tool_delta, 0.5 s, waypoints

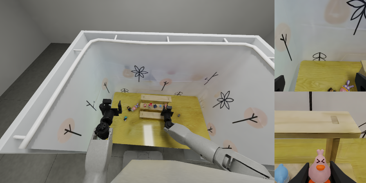R 266 858 378, 10 26 96, 99 -1 -10, 27. L -168 597 294, 5 33 94, 100 -1 -4, 89. Base. Head 0 58. Camera 988, -1 84 54, 100 1 0

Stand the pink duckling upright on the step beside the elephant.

R491498499500499500495 L500500500500500500501 E500501
